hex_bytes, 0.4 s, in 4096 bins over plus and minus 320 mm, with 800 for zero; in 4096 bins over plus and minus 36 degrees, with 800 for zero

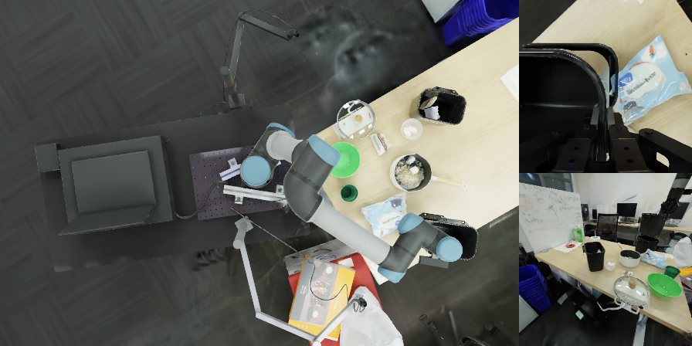R 588 1639 -249, 10 100 -2, -98 10 15, 4. Camera 1987, -2 100 -1, 100 2 0

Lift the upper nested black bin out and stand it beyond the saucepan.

4F563A82780A7F9795FF1
